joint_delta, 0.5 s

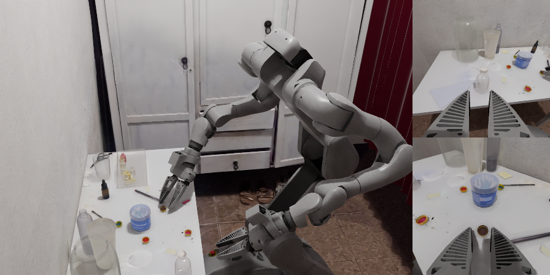R joints -90 -21 2 -140 5 -52 18, 388 -168 30, 63 31 -71, 43 -90 -1, 40. L joints 114 13 -25 -149 -12 28 -29, 339 230 138, 76 -35 -55, -42 -91 0, 41. Base. Camera 808 1173 1299, -33 -75 -56, -91 40 0

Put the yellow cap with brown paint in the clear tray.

R524505483531495509492478 L500500500500500500500501 B500500500
